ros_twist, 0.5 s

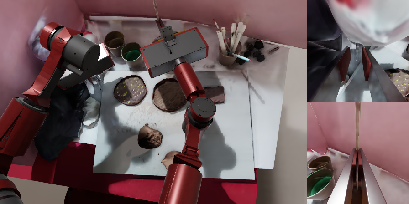R 699 -91 140, 89 41 -18, 42 -91 0, 2. L 573 117 38, 11 6 -99, 51 -86 0, 21. Camera 283 -163 731, 30 12 -95, 7 -99 -10

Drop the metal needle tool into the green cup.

right_twist: {linear: {x: -0.004, y: -0.002, z: -0.022}, angular: {x: 0.00, y: 0.00, z: 0.00}}
right_gripper: {position: 0.000}
left_twist: {linear: {x: 0.002, y: 0.001, z: -0.019}, angular: {x: 0.00, y: 0.00, z: -0.02}}
left_gripper: {position: 0.019}
